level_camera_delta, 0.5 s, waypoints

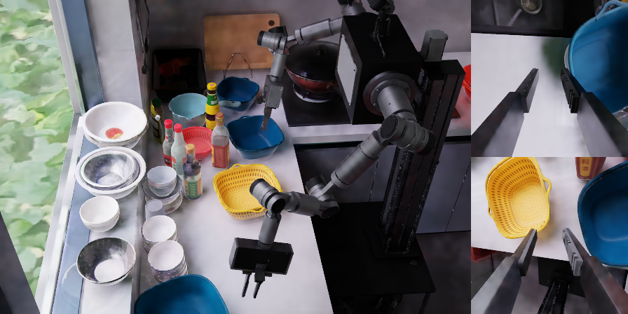R 106 1344 1673, -20 91 -35, -6 35 94, 31. L 40 1394 977, -22 95 -23, -97 -24 -6, 26. Base. Camera 1569, 0 67 75, 100 0 0

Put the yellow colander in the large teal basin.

R496503496502502501499 L500500500500500500501
